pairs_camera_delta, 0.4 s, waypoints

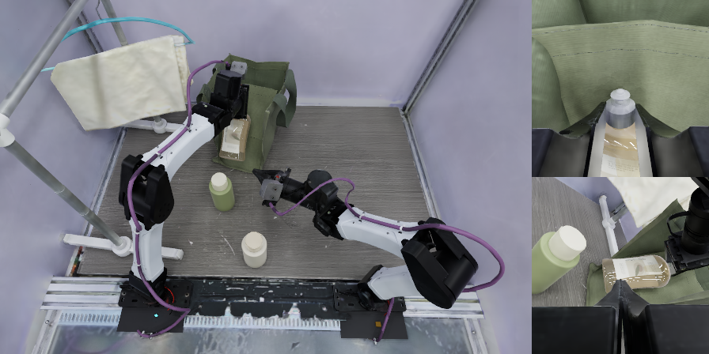R -26 -12 805, -92 -35 20, 29 -91 -29, 0. L -89 -230 953, 14 -49 86, 98 16 -7, 30. Camera 909, 0 -52 -86

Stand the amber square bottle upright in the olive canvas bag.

R: position x=+0 y=+0 z=+0 rotation rx=-0.1 ry=+0.1 rz=+0.0 | L: position x=-10 y=+7 z=-62 rotation rx=-2.5 ry=+0.5 rz=+0.9 grip=-30
